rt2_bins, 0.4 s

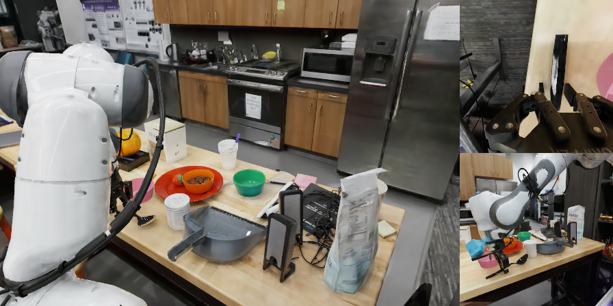R 419 369 13, 0 -20 -98, 100 0 -1, 40. Camera -122 -336 623, 79 43 -44, 46 -89 -3

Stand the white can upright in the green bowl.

0 128 128 141 128 128 128 140
